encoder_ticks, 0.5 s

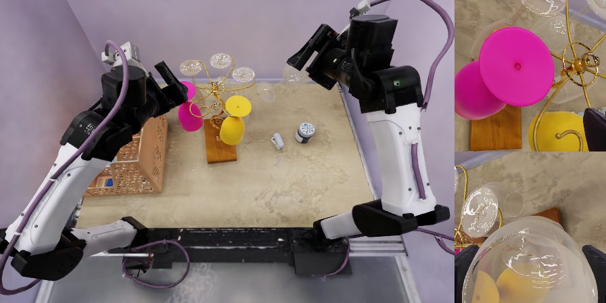R joints 15 85 118 -57 1 37, 368 -188 445, 88 21 -42, -6 -84 -54, 69. L joints -32 68 89 -43 -23 -40, 316 160 396, 92 -13 -37, 7 -88 48, 87. Camera -112 11 859, 48 -1 -88, 0 -100 0
2215,3017,3390,1397,2065,2471,69,1683,2827,3059,1557,1790,1593,87

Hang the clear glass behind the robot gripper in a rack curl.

2381,2859,3211,1519,2193,2711,54,1831,2710,2928,1648,2071,1434,87
